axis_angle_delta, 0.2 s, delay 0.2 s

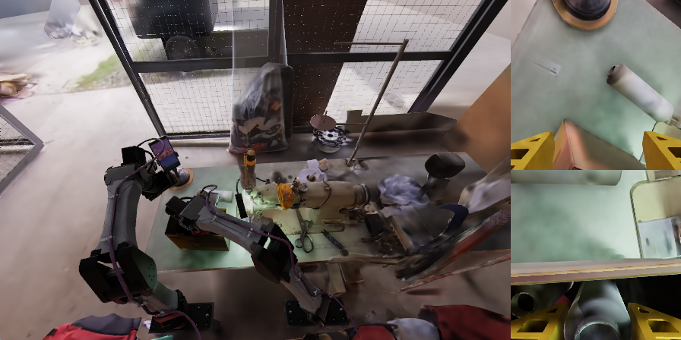R 298 129 479, 47 -10 -88, -14 -99 5, 33. L 390 302 573, 47 -6 -88, 46 -83 31, 56. Camera -59 -34 1196, 64 -1 -77, -3 -100 -2

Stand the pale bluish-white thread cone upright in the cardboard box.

right position: 0.3 0.1 -1.0; rotation: 0.92 0.36 0.15 2.8; gripper: 0.0
left rotation: 0.68 -0.16 -0.72 0.1; gripper: 5.5
